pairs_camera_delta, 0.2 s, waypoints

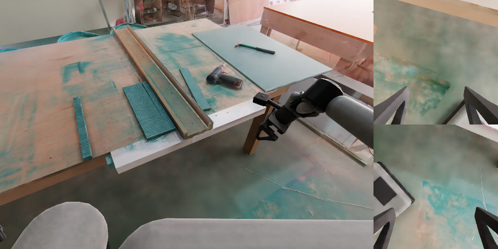R 280 20 663, -29 48 83, 65 -54 54, 89. L -489 271 440, -41 27 87, 71 -50 49, 62. Base. Camera 585, 1 -70 -72

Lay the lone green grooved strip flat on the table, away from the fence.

R: position x=+0 y=+0 z=+0 | L: grip=-1 | base forward=+10 left=+3 turn_left=-0.6
